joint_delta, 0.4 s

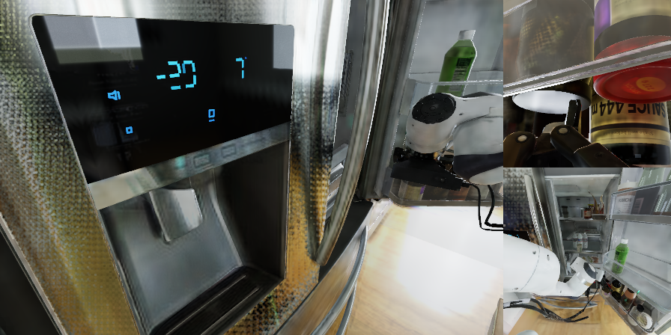R joints -62 -17 36 -147 -61 149 103, 428 -307 144, 13 -72 -68, 98 19 -2, 75. Camera 265 552 498, 66 -62 -43, -69 -72 -3

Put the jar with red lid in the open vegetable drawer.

R493512501494476525524501
